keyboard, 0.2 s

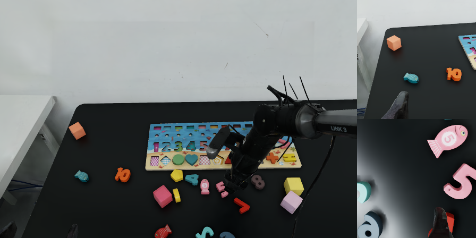R 109 579 323, -23 97 -4, 50 15 86, 49. L -249 431 151, 4 33 94, 100 4 -6, 100. Camera 642, -4 73 68, 100 5 0

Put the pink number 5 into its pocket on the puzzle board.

R> d2 f1 i3 q8 j2
